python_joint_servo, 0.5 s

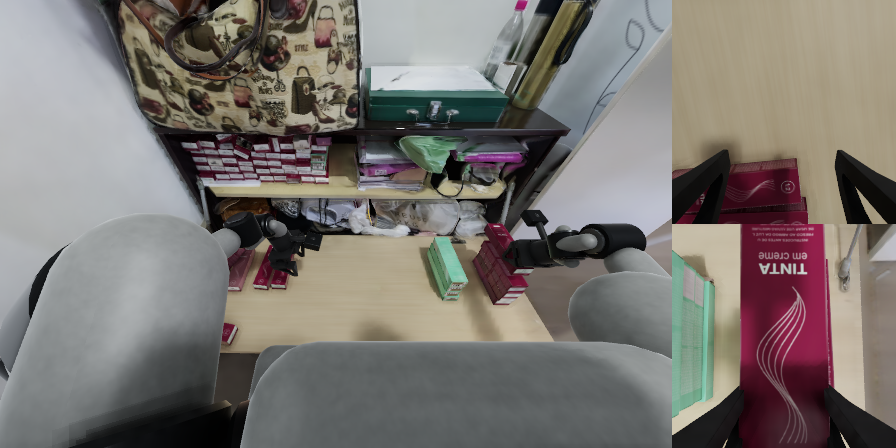R joints 18 56 27 -117 54 66 -5, 457 -435 183, 49 0 -87, -1 -100 -1, 42. L joints -12 52 -28 -112 -24 16 -76, 461 177 141, -6 -31 -95, -99 17 1, 68. Torso joints 11. Base. Camera 65 61 718, 70 0 -72, 0 -100 0
right.servo_j([0.311, 0.984, 0.469, -2.042, 0.936, 1.145, -0.081])
right.gripper.move(0.042)
left.servo_j([-0.214, 0.904, -0.490, -1.949, -0.417, 0.275, -1.326])
left.gripper.move(0.068)
torso.move(0.011)
base.move(0.000, 0.000, 0.000)

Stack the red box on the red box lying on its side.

right.servo_j([0.311, 1.012, 0.429, -1.966, 0.893, 1.070, -0.139])
right.gripper.move(0.036)
left.gripper.move(0.070)
base.move(0.000, 0.000, -0.001)
